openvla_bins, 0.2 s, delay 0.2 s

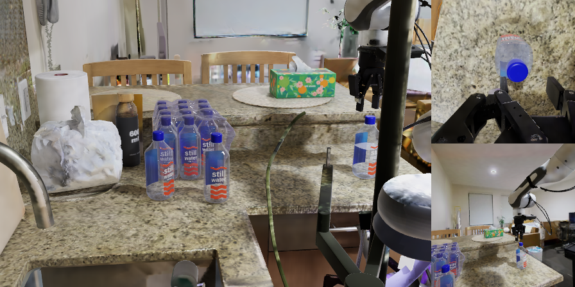R 425 -104 1376, 0 95 32, -90 14 -42, 51. Camera 547, 0 -95 -32

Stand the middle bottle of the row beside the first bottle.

108 130 120 129 131 128 148
